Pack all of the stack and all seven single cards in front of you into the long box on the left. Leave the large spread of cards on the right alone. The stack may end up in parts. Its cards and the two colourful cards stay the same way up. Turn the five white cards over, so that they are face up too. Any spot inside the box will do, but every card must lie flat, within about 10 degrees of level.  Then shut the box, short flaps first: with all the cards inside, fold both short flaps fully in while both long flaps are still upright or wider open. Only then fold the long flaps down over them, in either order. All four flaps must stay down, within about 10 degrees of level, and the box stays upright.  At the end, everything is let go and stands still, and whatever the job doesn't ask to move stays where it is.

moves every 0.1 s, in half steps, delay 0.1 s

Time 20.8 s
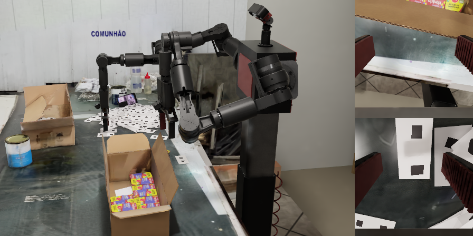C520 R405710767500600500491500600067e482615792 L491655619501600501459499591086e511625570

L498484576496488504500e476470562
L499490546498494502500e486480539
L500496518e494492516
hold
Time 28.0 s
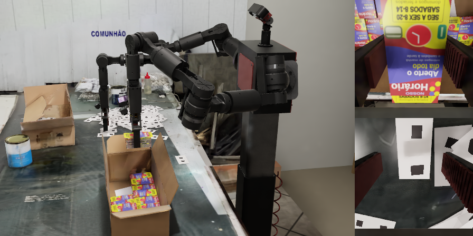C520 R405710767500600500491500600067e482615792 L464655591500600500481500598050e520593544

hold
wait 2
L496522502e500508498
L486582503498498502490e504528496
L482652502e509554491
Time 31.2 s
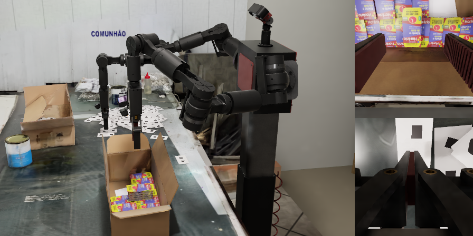C520 R405710767500600500491500600000e482615792 L464656591499600500482500598066e520594543

hold
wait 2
R498516500e500500496
R498544500e501498486
R502548498e501498486
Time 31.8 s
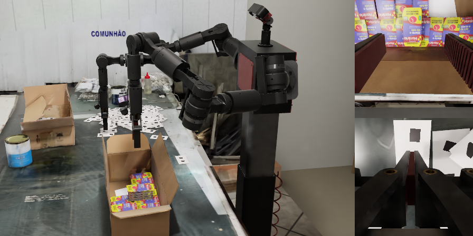C520 R404712768499600500491500600000e482615791 L464655591499600500482500598066e520593543

R504526496e500500496
R502506498
hold
hold
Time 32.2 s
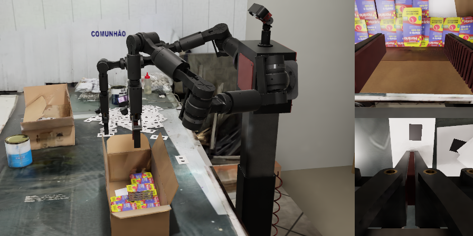C520 R405717768500600500491500600000e482615789 L464655591499600500482500598066e520593543

hold
R500504500
R500510500
R505508488
R510502479
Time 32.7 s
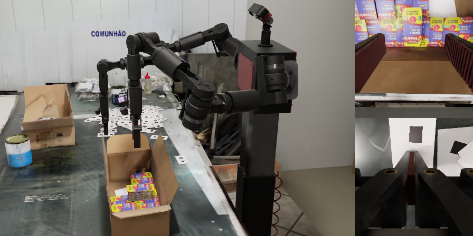C520 R405718767499600500491500600000e482615789 L464655591499600500482500598066e520593543

R508500485
R507502487
R510502485
R510500485
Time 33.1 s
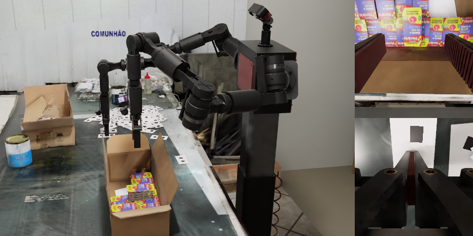C520 R406718764499600500491500600000e483618789 L464655591499600500482500598066e520593543

R510500485
R508502485
R507502487
R507500489
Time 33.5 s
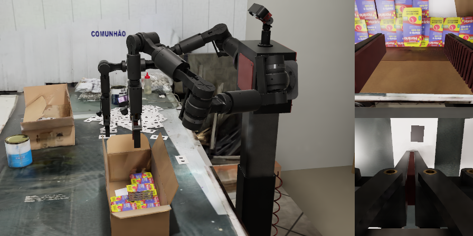C520 R408718761499600500491500600000e484621789 L464655591499600500482500598066e520593543

R505500494
hold
R502490500
R500476500
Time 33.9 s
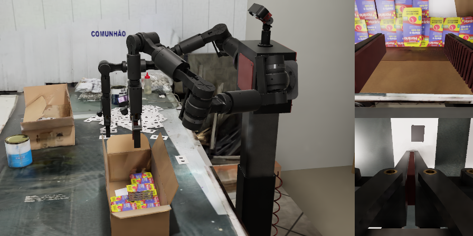C520 R409718760499600500491500600000e484622789 L464655591499600500482500598066e520593543

R498472500
R500474500
R500484500
R500496502
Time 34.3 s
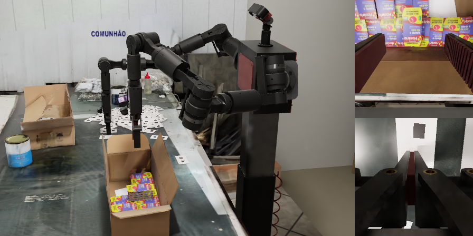C520 R409713759500600500491500600000e484621790 L464655591499600500482500598066e520593543

R500500500
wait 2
R504492504500504500500e500508516
R517482508500506500500e504524543
R525482509e505528549
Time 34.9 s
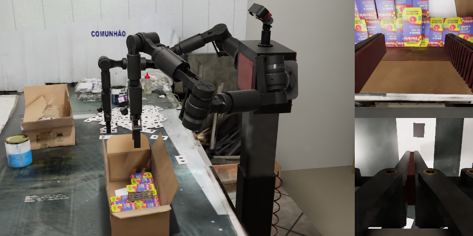C520 R410711759500600499493500600000e484622792 L464655591499600500482500598066e520593543

R517494508e503518530
R504500504
hold
hold
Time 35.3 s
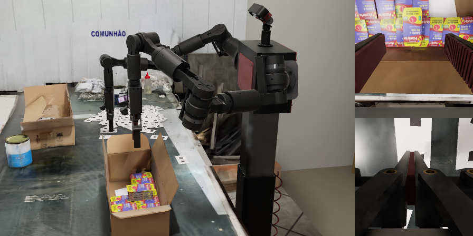C520 R413710760500600500493500600000e484625797 L464655591499600500482500598066e520593543

hold
R500500500500502500540
R500500500500502500540
R500500500500500500540
R500500500500500500540
R500500500500500500527
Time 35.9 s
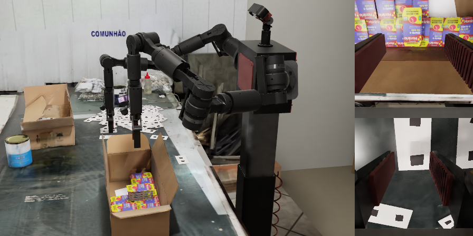C520 R413710760500600500494500600046e484625797 L464655591499600500482500598066e520593543

R500500500500500500516
hold
hold
hold
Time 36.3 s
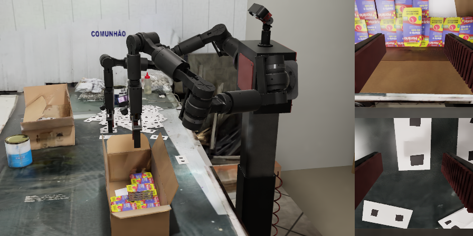C520 R413710760500600500494500600067e485625797 L464655591499600500482500598066e520593543

R496522500500498500500e502504496
R492560501500494500500e504508484
R494568503500494500500e506508483
R502538500e503506490
R502508500
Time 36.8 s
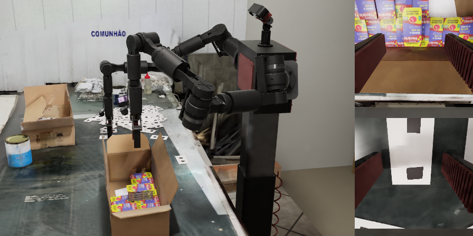C520 R411719761499600500491500600067e485626795 L464655591499600500482500598066e520593543

hold
hold
hold
R500500498500500500471
R500500498500500500471
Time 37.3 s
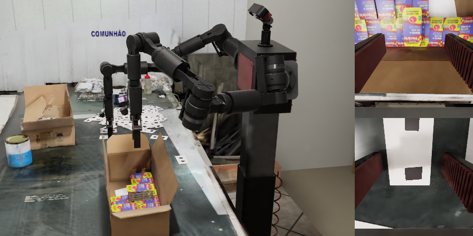C520 R411720762499600500491500600063e485626795 L464655591499600500482500598066e520593543

R500500498500500500480
R502502500500500500494
R500498500500500500493
R500500500500500500493
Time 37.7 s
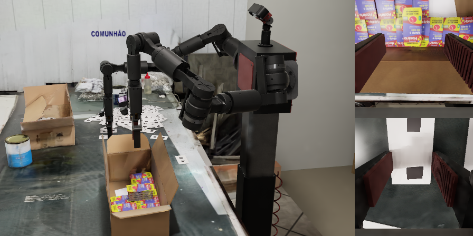C520 R411719761499600500490500600045e485626795 L464655591499600500482500598066e520593543

R500488500
R500476500
R502472500
R500472500
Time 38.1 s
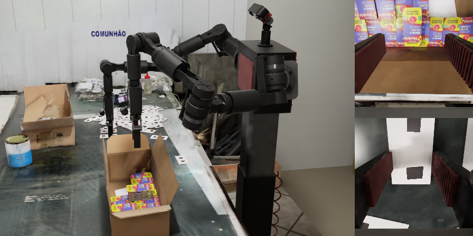C520 R412716761500600500491500600045e485626795 L464655591499600500482500598066e520593543

R498484500
R498496500
hold
hold
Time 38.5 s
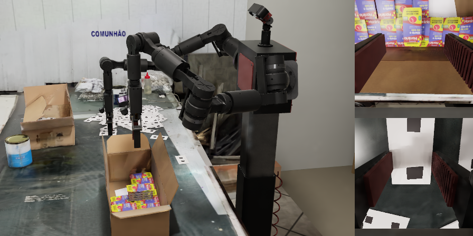C520 R412713761499600500490500600045e485625796 L464655591499600500482500598066e520593543

hold
R500498500500494500490e500500504
R500490496500480504490e501506514
R503484490499464506504e503514526
R514482485499446506500e504516535
R530484481501434506490e507520545
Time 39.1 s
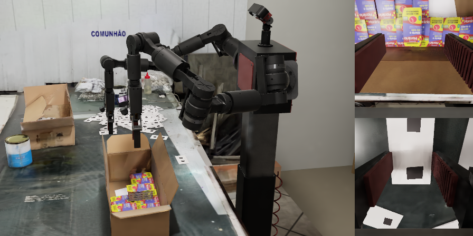C520 R412711759497600499470500595045e485627800 L464655591499600500482500598066e520593543

R550490479501426506490e511522553
R572498479504420502504e512522556
R590504483504418498500e513518552
R600510490504424496490e513514550
